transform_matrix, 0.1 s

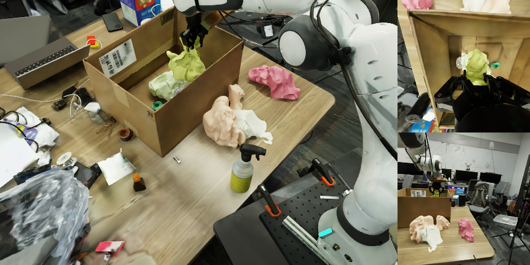R 758 105 237, 2 2 -100, -41 91 1, 43. Camera -71 504 952, 53 -27 -81, -44 -90 0
matrix: -0.911 -0.412 0.019 0.758 -0.412 0.911 0.020 0.105 -0.026 0.010 -1.000 0.237; gripper: 0.043

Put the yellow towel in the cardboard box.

matrix: -0.918 -0.396 0.013 0.761 -0.396 0.918 0.001 0.106 -0.013 -0.004 -1.000 0.220; gripper: 0.003
